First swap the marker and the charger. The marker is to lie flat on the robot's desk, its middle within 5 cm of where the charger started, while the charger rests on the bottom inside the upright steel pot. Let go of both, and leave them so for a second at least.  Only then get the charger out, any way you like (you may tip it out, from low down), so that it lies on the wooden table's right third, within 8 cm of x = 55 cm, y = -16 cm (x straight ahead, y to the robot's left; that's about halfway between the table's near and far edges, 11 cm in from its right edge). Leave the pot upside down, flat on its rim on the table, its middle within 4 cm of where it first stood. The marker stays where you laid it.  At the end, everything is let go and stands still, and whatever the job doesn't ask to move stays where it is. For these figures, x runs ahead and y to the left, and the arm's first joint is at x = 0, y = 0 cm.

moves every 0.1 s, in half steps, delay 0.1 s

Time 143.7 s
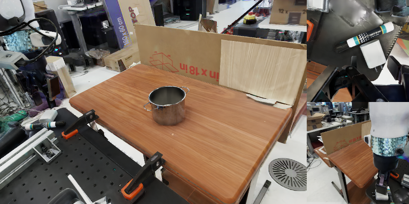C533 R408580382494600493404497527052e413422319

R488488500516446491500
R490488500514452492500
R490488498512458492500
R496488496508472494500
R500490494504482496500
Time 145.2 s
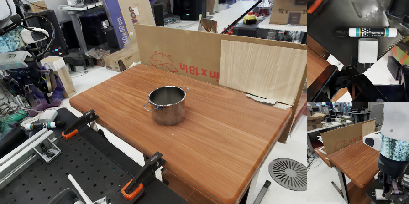C533 R406578383500600500400500499052e411420316

hold
hold
hold
hold
hold
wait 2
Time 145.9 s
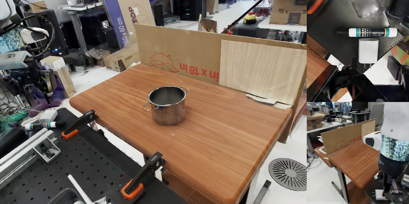C533 R406578383500600500400500500052e412421317

R500524500
R500540500
R500544502500502502500
R498548502
R498544506
R500540508
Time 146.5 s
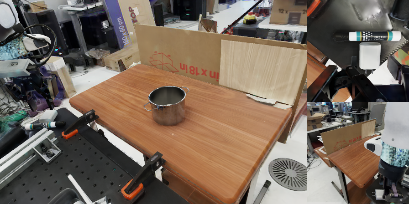C533 R407584382500600500400500500052e413423322

R500528510
R500526510
R500524510
R500524510
R500526510
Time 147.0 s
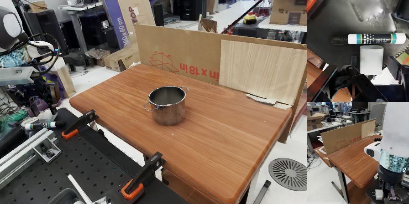C533 R407588382500600500400500500052e413426327

R500524508
R500520508
R500514508
R502510508
R502506508
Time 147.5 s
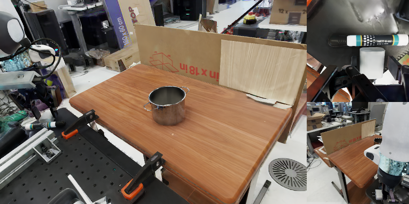C533 R406590382500600500400500500052e413427329

R502506508
R500506506
R500506504500500500460
R500504502500500500460
R500502502500500500460
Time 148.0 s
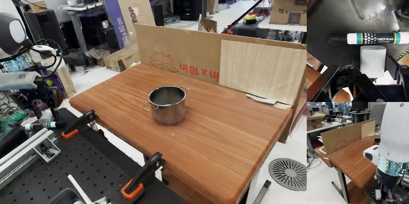C533 R407591383500600500400500500039e413428330

R500500500500500500462
R500500500500500500462
R500500500500500500462
R500472502
R500444504
R500398508
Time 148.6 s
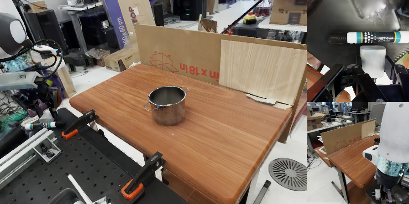C533 R406590384499600501400499500038e413426327

R506356506
R512346502
R514354494
R513398484
R509440476
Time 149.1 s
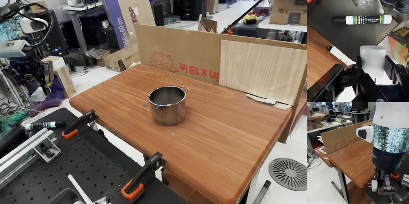C533 R406568389500600502400500502038e410419312

R507474472
R507490472
R507494476
R505492478
R505490484
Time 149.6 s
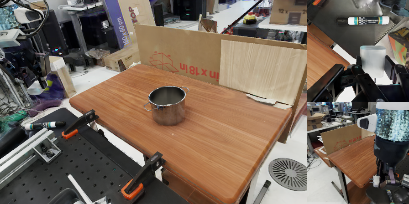C533 R406566386500600500400500501038e408417306

R502490488
R502490494
R500494498
hold
hold
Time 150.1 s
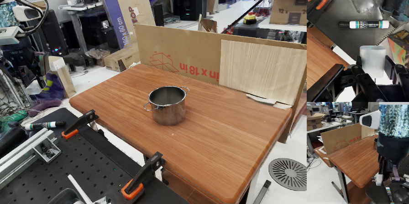C533 R407565385500600500400500500038e407416304

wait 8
R512502504500504500490e506502508
R544502515500516500490e514504514
R591498527500532500490e527506521
R647496535500548500490e543508529
R699494535498562500490e559512534
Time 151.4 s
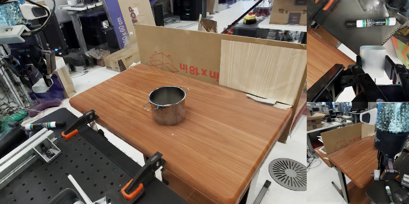C533 R417564387499600501401499512038e410417305

R743496520498574500490e575516534
R774496497496582500490e589518531
R787500467496586500490e599522521
R701502473496562500490e578518515
R688504456498558500490e576518507
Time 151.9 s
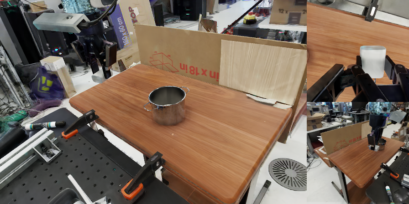C533 R470562383499600501420499560038e423419306

R676502442498560500490e572518498
R683500424496562500490e570518488
R667500417496554498490e565516484
R620502438496540498490e550514490
R563506470496522500490e532510497
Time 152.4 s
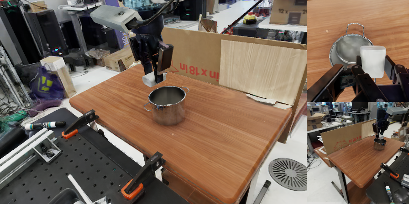C533 R499561369500600502442498582038e433421305

R520506497496512500490
R502504510496506500490
R498502510
R500502508
R502502506
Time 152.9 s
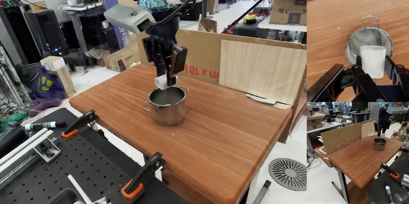C533 R501561368499600501446498584038e436422304

R502504506
R500504504
hold
hold
hold
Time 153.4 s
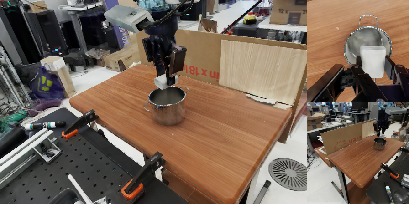C533 R501562369499600500447500585038e436422305

hold
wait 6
R494518496
R490538494
R490558494
R492566498
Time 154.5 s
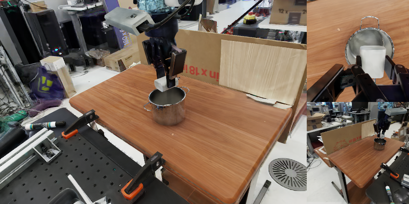C533 R500566367499600498446501584039e439423306

R496566502
R498556504
R500540506
R500530506
R502524508504500496490
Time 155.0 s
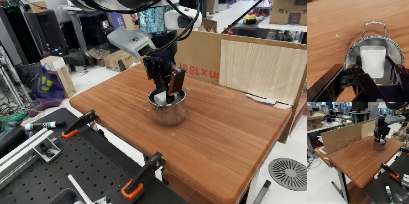C533 R500574366498600498446501584039e444426308

R502522508504500496490
R502522508504500496490
R502522508504502496490
R504524508506502498490
R504522508506502498490
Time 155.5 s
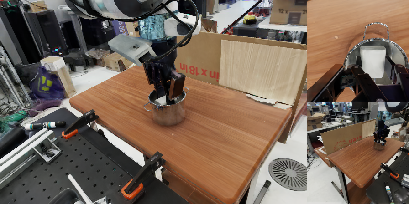C533 R500578366499600498446501584039e446428309

R504516508
R504510508
R504506508
R504504508
R504504508504500496537
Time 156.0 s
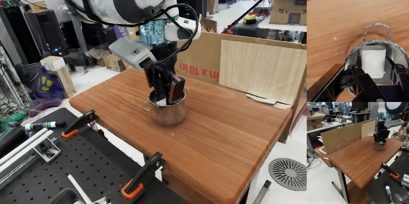C533 R500579367499600499446500584039e447428310

R502504506504500498537
R500504502502500498537
R498504500500500500528
R498502498500500500518
R498502498500500500517
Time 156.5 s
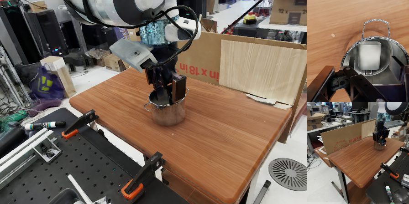C533 R500579368500600500446500584059e447429310

R498502498500500500517
R498502498500500500517
R498502498500500500517
R498502498500500500517
R498502498500500500517
R498502498500500500517
R498502498500500500517
R498502498500500500517
R498502498500500500517
R498502498500524500517
R498502498500548500517
R496502498500582502517
R492502500500606502517
R490500500500622502517
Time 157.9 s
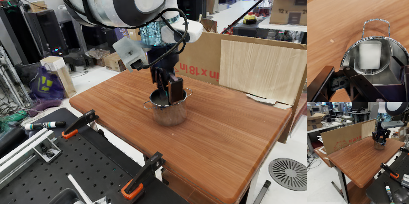C533 R501579367501600500478500597059e446429311

R488500502500628504517
R488498502500606504516
R490498502502582504517
R490498500500550504516
R492498500500528504516
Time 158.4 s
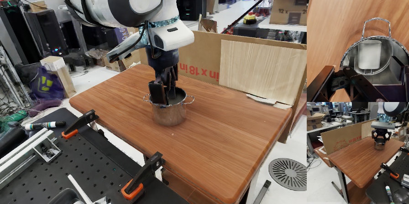C533 R501580367501600500540500592059e444429314

R490498500500514504516
R490496500500508504516
R490496502500504504483
R490496502500504504483
R490496502500502504483
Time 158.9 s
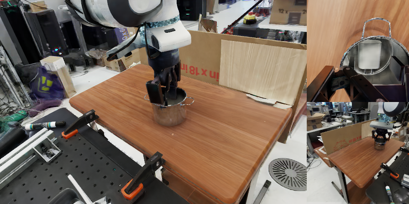C533 R501580367501600500544500590059e444429315

R492496500
R494496500500498502492
R500494498
R502494498
R500500500500500500500
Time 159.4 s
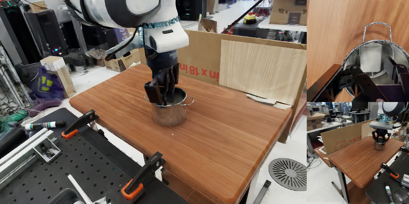C533 R500580368500600500545500589043e443428314

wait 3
R500472500
R500444500
R496412502496500492500
R490390506493498484500
R480410507485500469500
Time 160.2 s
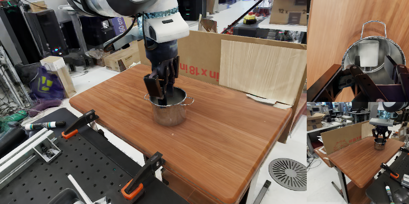C533 R500569369504600498544500590043e438425312

R470440505481500459500
R464470505478502453516
R464486505478502451516
R470490507478502451512
R474488511480502449500
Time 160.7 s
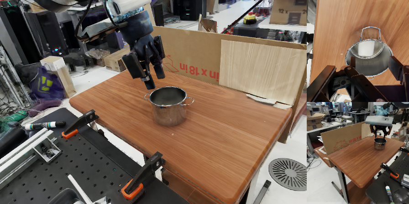C533 R494564370529594484544502590059e428421311

R477486515480502449500
R481484517482500451500
R489488520489498462500
R493494524491498468500
R497498524491498470500
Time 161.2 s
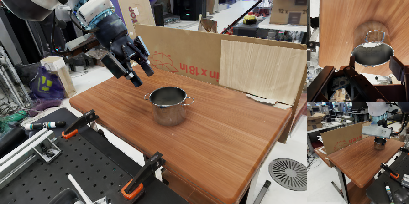C533 R488560370554579471545502589058e424421315

R497502524491498472500
R495506528491496474500
R495508530491496474500
R493508530491496474500
R495510530495496480500
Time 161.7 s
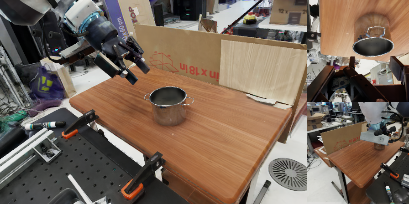C533 R486558371564569466546502589058e422423318

R499512528498496486500
R505514524500494492500
R509512522502494494500
R507512520502496496500
R505512520
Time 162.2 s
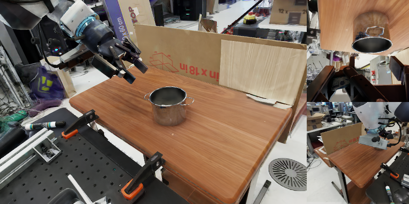C533 R486558372568564465545501589058e422424322

R503512516
R502512512
R502508506
R502504502
hold
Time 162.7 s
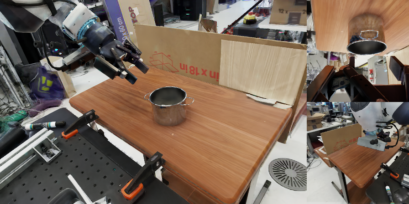C533 R486560375569564466544500590058e422425324

hold
hold
hold
hold
hold
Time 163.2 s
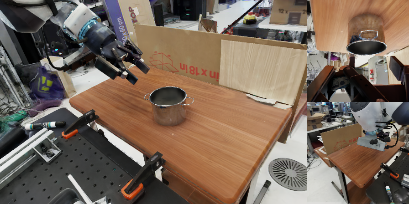C533 R487560375569564466544500590058e423426325

hold
R502520498
R506542496
R506544496
R506556496
R508556498
R508552502
R510546504
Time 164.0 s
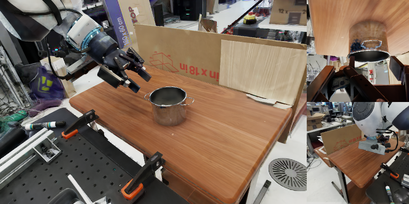C533 R487568373569564466544501590058e425429328

R512540504
R512536504
R512530502
R512528500
R514526498
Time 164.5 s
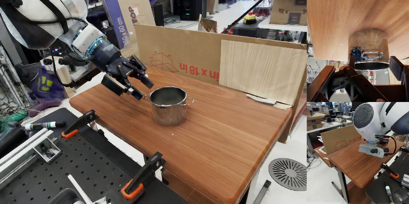C533 R489572373569564466544501590058e427431331

R514526498
R512522500
R510518502e495510516
R506514502e494508514
R504510504
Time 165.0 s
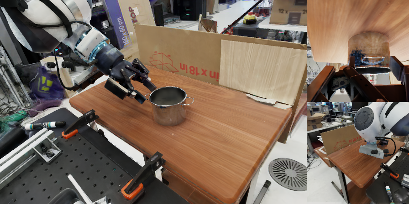C533 R490574372569564466544500590058e428432333

R500508504
R500508506
R500508504500500500460
R500506502500500500460
R500504500500500500460
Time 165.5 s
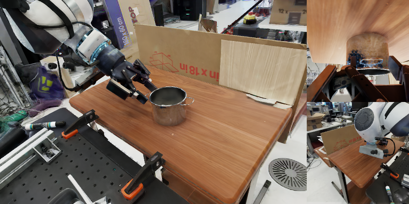C533 R490575373569564466544500590044e427432333

R500502498500500500460
R500500498500500500463
R500500498500502500463
R500500498500502500463
R500476498494494504490
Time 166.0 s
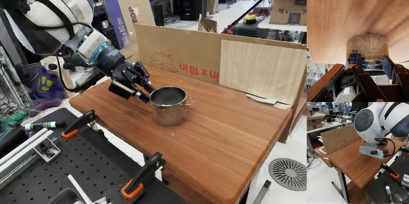C533 R491575373569564466543500590037e427432333

R498450498488488508490
R504422494476476511490
R508398488469468515490
R519406471463464517490
R528422453459464517490
R534446441457464517490
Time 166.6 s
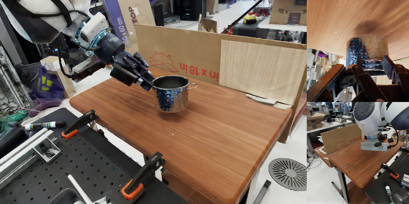C533 R494564373570564468524521595037e426428327

R540462439457462519490
R544470443459458519490
R546472447459458519490
R544472449461456519490
R544472453461456519490
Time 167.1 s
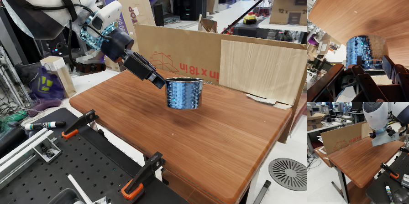C533 R501563365569564468502543590037e427425322

R542470453461456517490
R544470453461456517490
R542470453461456517490
R542470453461456519490
R544470453461458517490
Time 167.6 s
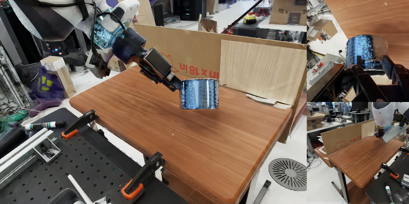C533 R509561358570565470475561575037e429424317

R544468453461458517490
R544470453461456517490
R542470453461456517490
R542470453461456517490
R542470453461456517490
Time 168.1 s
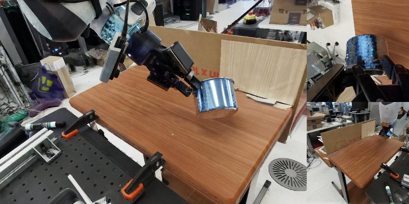C533 R518560351569566471452572550037e431423314

R541470455461456517490
R541470455461456517490
R541470457461458517490
R543470457461458517490
R547468460461456517490
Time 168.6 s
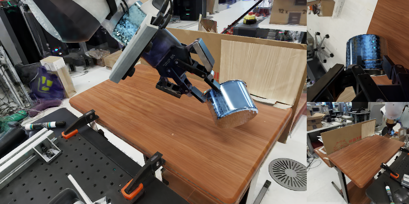C533 R525559343568568472434573519037e433422310

R549468462461456515490
R551468462461456515490
R551470462461456515490
R549472464461456515490
R549474464461458515490
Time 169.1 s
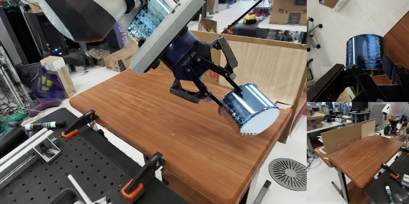C533 R534557336567569473426565484037e435422308

R539482475464466509490
R528490487464472503490
R516500505466480495490
R508506510466488489490
R503508520467492483490
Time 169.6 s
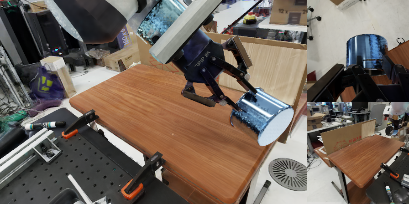C533 R537557332568566469427557462037e436424309

R501510526467494481490
R501506526469496479490
R503506524473498479490
R503502520475500479490
R503498516475500479490
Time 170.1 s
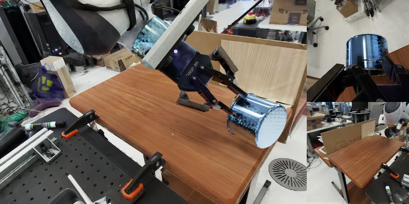C533 R535561336575552460435555448037e438428320

R504496514475502479490
R502494514477502479490
R500494514477502481490e511530540
R498494514477502481490e511532540
R498494514477502481490
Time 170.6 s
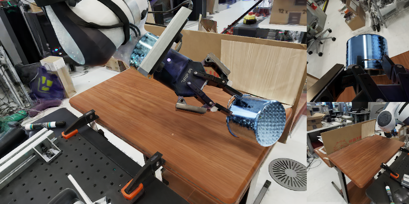C533 R534563338580539454440553440037e439433327

R498496514477504481490
R498496514477502481490
R495496516477502481490
R498496512482502485490
R498494508490504490490
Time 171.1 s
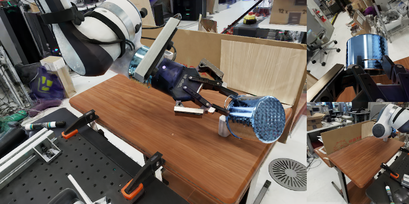C533 R534564340583525450445549433037e440439335

R500490504494504494490
R500484502498504494490
R500482500
R498484500
R496488500
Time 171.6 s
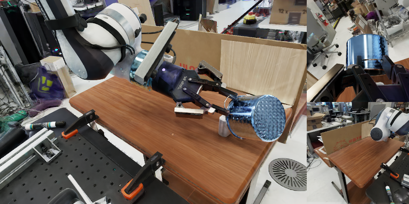C533 R534563341583523449445550433037e440441337

R496492500
R498496498
R500498496
R502498496
hold
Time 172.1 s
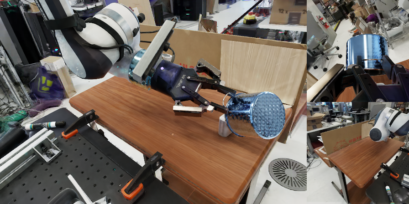C533 R534563341583522448445550433037e440441337

hold
hold
hold
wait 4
R484492507
R469484517
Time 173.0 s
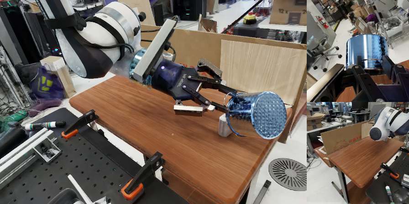C533 R533562341583522449445550433037e440440336

R455474525
R445466528
R449466528
R457470527
R465478523
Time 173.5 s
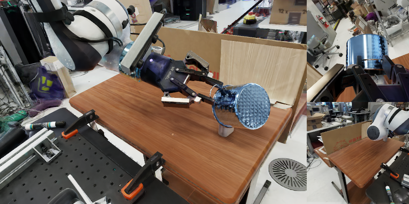C533 R526558347583523449445552434037e437438335

R471482523494500502490
R479488515494500502490
R481490515
R483490515
R483490517
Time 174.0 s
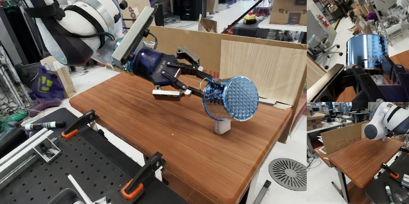C533 R523557350583524449445551434037e435436335

R483490519
R483490521
R485490524
R487492522
R491492516
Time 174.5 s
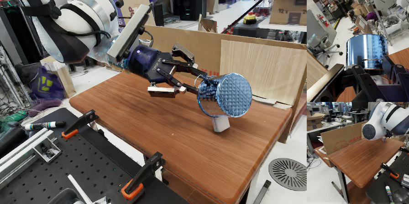C533 R521556352583524449445551434037e434436335

R496494510
R496494508
R498496506
R498496506
R498496506
